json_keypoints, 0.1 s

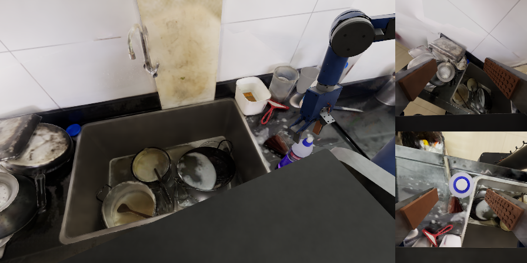R 202 -479 213, -24 0 -97, -2 100 0, 75. L 328 520 484, 80 -2 -60, 28 -88 40, 75. Base. Head -21 55. Camera 17 -23 730, 54 -21 -81, -38 -93 -1
{"right": {"points": [231.4, -478.4, 329.5, 203.3, -525.9, 212.9, 201.2, -431.2, 213.3]}, "left": {"points": [232.7, 522.9, 556.0, 341.5, 478.4, 502.5, 315.2, 561.9, 464.6]}, "base": [0.0, 0.0, 0.000], "head": [-0.366, 0.961]}

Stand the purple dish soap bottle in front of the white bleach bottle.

{"right": {"points": [229.0, -478.5, 319.7, 200.8, -526.3, 203.1, 198.7, -431.0, 203.6]}, "left": {"points": [232.8, 522.7, 556.1, 341.5, 478.2, 502.7, 315.4, 561.7, 464.9]}, "head": [-0.366, 0.960]}
